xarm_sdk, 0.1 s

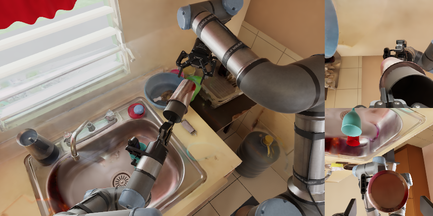R 517 -380 450, -46 78 -42, -86 -50 0, 88. L 437 -242 400, 50 -86 5, -2 4 100, 5. Camera 128 18 1050, 47 -33 -82, -57 -82 0
right.set_servo_cartesian([517.5, -380.0, 450.0, -179.8, 64.9, -59.5])
right.set_gripper_position(850)
left.set_servo_cartesian([436.7, -242.2, 399.7, 87.3, 0.1, 30.2])
left.set_gripper_position(46)

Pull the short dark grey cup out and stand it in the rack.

right.set_servo_cartesian([498.7, -348.6, 433.8, -179.7, 64.9, -59.5])
left.set_servo_cartesian([436.8, -242.2, 399.9, 87.2, 0.0, 30.2])
left.set_gripper_position(0)
